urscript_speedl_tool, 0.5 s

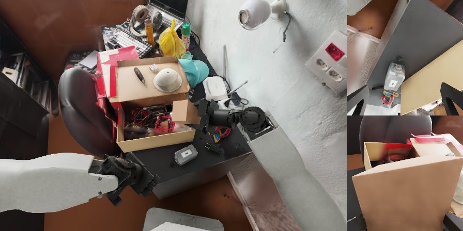R 56 522 311, -83 44 34, 22 -31 93, 62. L -98 606 132, 20 95 23, -75 0 66, 86. Base. Head 10 59. Camera 790, 0 86 51, 100 0 0

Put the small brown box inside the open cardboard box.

speedl(in_tool([0.080, -0.021, 0.081, 0.27, -0.24, -0.12]), a=5) # right
rq_move(108) # right
speedl(in_tool([0.000, 0.000, 0.000, 0.00, 0.00, 0.00]), a=5) # left
rq_move(8) # left
set_base([0.000, 0.000, 0.000])
set_head([0.00, 0.00])
